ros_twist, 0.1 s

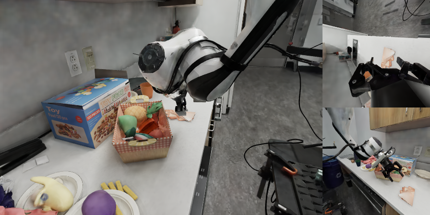R 536 -161 120, -1 -77 -64, -22 63 -75, 85. Camera 363 456 420, 37 -81 -46, -92 -39 -5

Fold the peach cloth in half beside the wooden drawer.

twist: {linear: {x: 0.002, y: -0.003, z: -0.006}, angular: {x: 0.00, y: 0.02, z: -0.01}}
gripper: {position: 0.087}
